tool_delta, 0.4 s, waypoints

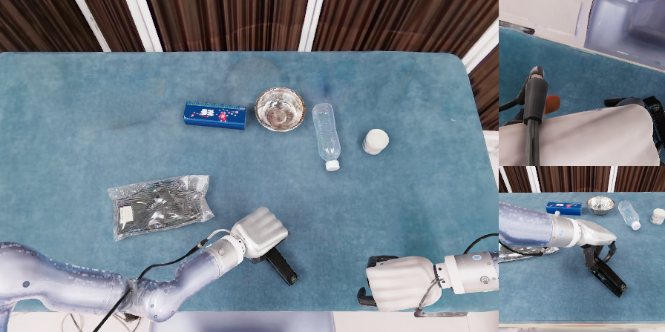R 251 717 25, 2 100 1, -97 3 -26, 54, tips 1 88 127, -9 133 150, -15 76 83, -32 81 78, -49 78 72. L 44 798 101, 28 89 -35, 75 3 66, 27, tips 5 93 118, 25 119 142, 24 81 83, 41 86 74, 58 82 68. Camera 843, 0 94 35, 100 0 0

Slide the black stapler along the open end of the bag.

R500500500500500500505t500500500i500499500 L582528455475500450473i500500500
